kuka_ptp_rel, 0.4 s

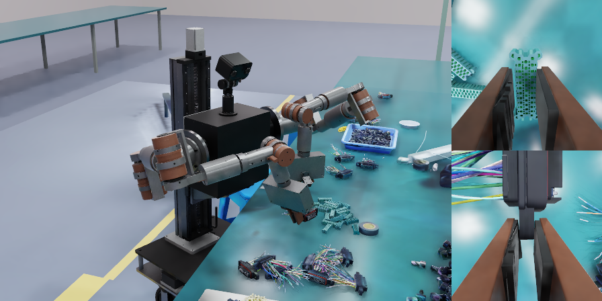R joints 19 54 -1 -93 109 74 -19, 541 -166 85, 9 39 -92, 100 -3 9, 9. L joints -34 96 8 -81 -125 83 -69, 427 4 76, 0 -1 -100, -46 -89 0, 13. Torso joints 194. Base. Camera 1446 -1395 861, -66 67 -34, 71 70 0

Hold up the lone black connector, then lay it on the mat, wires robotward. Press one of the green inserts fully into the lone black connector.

R: PTP_REL {A1 0.00, A2 -0.13, A3 0.02, A4 -0.05, A5 0.00, A6 -0.05, A7 0.00}
R: GRIP(0.0)
L: PTP_REL {A1 0.23, A2 -0.98, A3 0.00, A4 0.39, A5 -1.54, A6 0.06, A7 2.72}
L: GRIP(0.0)
